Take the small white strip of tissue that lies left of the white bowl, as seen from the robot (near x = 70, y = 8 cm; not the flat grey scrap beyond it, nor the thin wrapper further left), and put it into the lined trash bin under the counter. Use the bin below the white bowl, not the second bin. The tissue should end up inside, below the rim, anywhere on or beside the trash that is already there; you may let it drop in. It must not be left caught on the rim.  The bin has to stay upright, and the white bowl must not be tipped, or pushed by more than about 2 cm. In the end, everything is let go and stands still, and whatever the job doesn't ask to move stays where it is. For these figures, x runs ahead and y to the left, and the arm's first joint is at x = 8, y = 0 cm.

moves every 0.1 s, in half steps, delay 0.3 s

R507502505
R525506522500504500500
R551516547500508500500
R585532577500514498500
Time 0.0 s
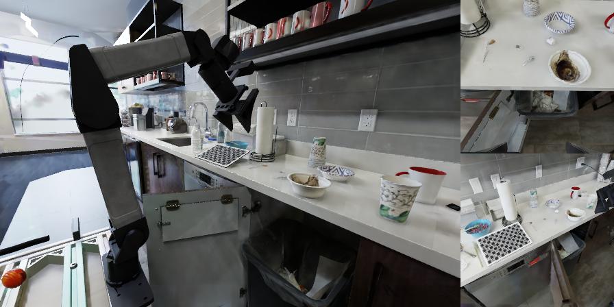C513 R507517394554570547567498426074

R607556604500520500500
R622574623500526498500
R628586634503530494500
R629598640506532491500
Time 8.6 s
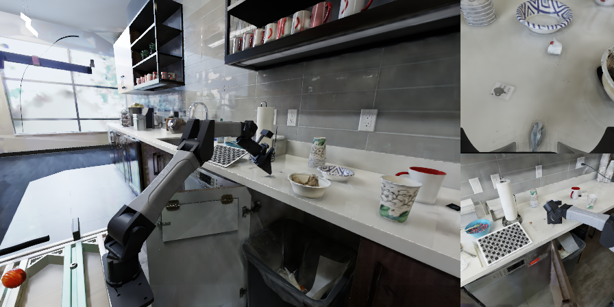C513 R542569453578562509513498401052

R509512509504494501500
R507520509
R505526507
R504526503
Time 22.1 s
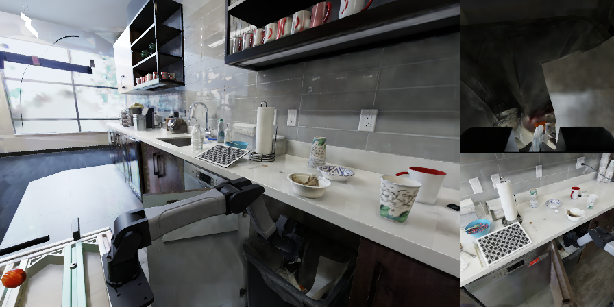C513 R573658423565563543555500416010

R500502500500500500535
R500502500500500500535
R500502500500500500531
R500502500500500500510
hold
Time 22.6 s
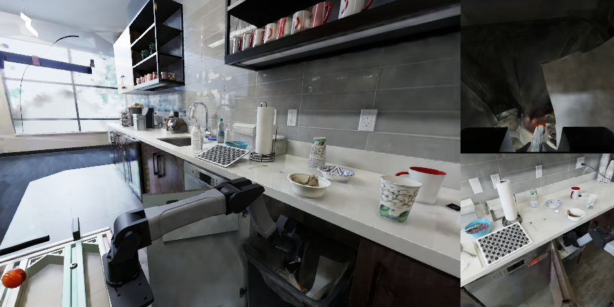C513 R573658423565563543555500416024

hold
hold
hold
hold
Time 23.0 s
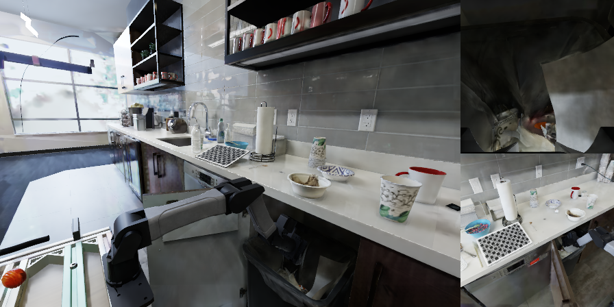C513 R573658423565563543555500416046

R495480495505500495500
R489460492508500491500
R472430483511500484500
R470402483516500474500
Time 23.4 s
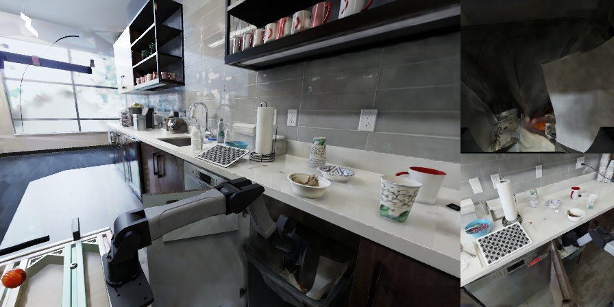C513 R573658423565563543555500416046

R467400478516500474500
R467406476516500478500
R475428482511500484500
R461448476508500489500
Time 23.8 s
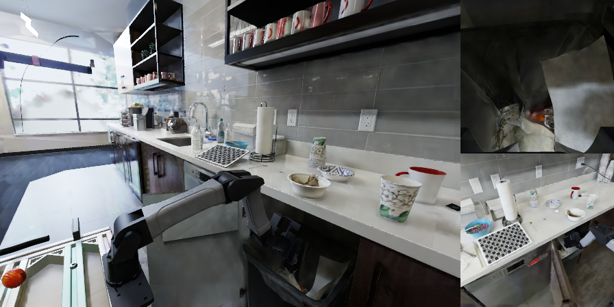C513 R565652418567560544555500416046

R451460468505500493500
R449472467
R449468465502500498500
R449458467
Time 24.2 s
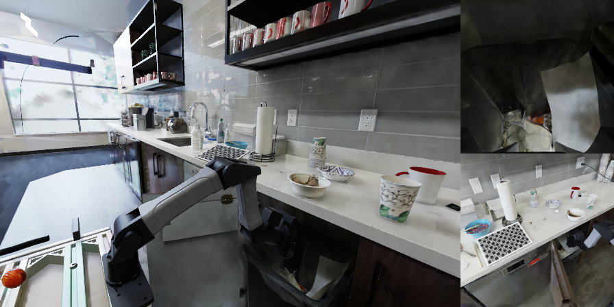C513 R559641414571554546555500416046

R456458471502500498500
R452448470500500500500
R447442465497500506500
R441444462494500509500
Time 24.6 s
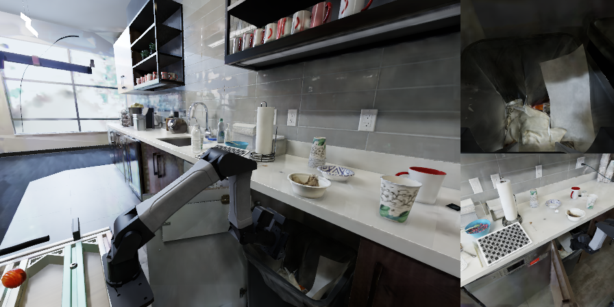C513 R549637408570555546555500416046

R451454468494500509500
R465482478494500509500
R471512481492500511500
R474530484492500513500
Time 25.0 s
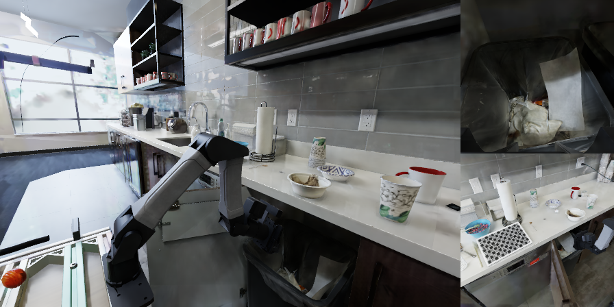C513 R542626403570555546555500416046

R474532484492500513500
R478528484492500511500
R480526487494500509500
R484522489495500507500
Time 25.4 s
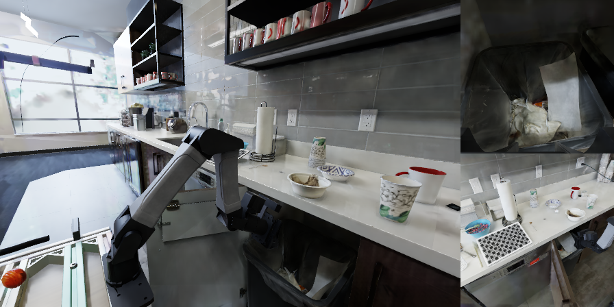C513 R541622402570555546555500416046

R489514492497500506500
R495510495
R496508497
R498504500
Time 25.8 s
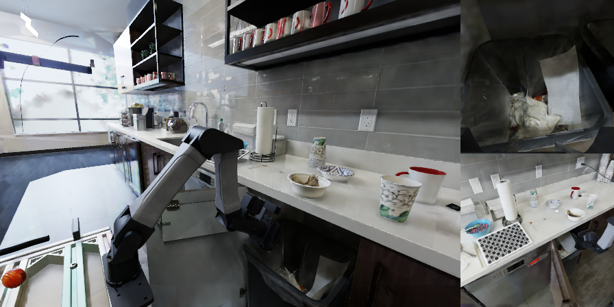C513 R539625401568558545555500416046

R498504500
R498504500
R498504500
R498504500
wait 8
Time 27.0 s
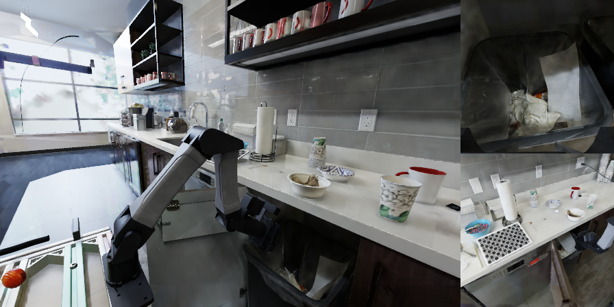C513 R538625400567559544555500416046

hold
hold
hold
hold
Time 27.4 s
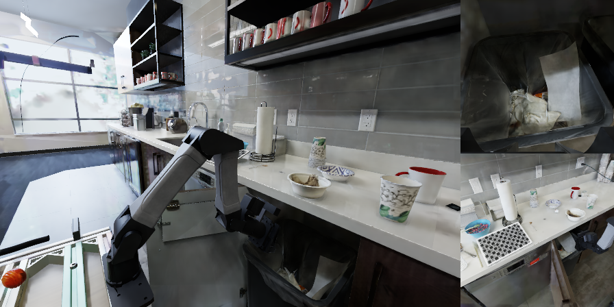C513 R538626400567560544555500416046

hold
hold
hold
hold
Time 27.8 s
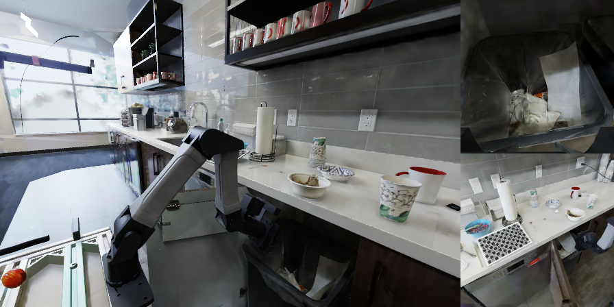C513 R538626400567560544555500416046

done
